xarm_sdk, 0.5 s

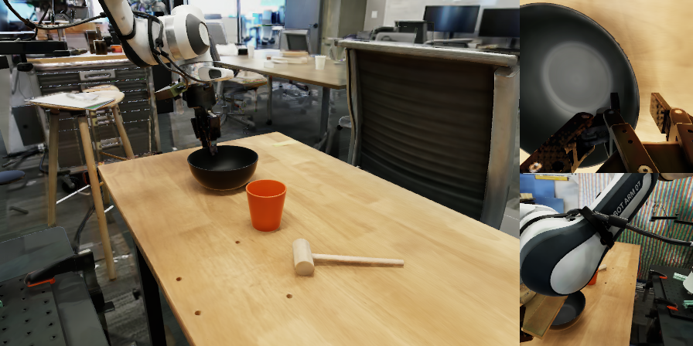R 554 393 58, 0 -27 -96, 1 96 -27, 32. Camera 184 -417 380, 50 77 -40, 84 -54 0
arm.set_servo_cartesian([553.8, 392.9, 57.8, -164.6, 0.0, 179.2])
arm.set_gripper_position(326)

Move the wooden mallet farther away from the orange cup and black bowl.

arm.set_servo_cartesian([550.1, 353.0, 141.2, -167.2, -0.3, 174.5])
arm.set_gripper_position(473)
